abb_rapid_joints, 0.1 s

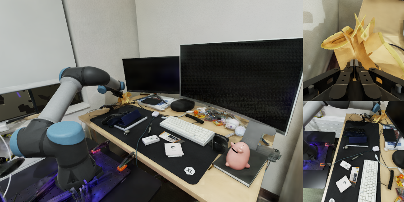R joints -152 -26 49 -138 -112 17, 804 466 44, 52 -15 -84, 4 -98 20, 1. Camera -249 -547 506, 80 50 -34, 51 -86 -6
MoveAbsJ [-152.5,-26.0,49.4,-138.4,-111.8,17.1], vmax, fine, tool0;
g_MoveTo 1.2;

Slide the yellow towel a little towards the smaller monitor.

MoveAbsJ [-152.5,-25.8,49.1,-137.9,-112.3,17.2], vmax, fine, tool0;
g_MoveTo 0.0;
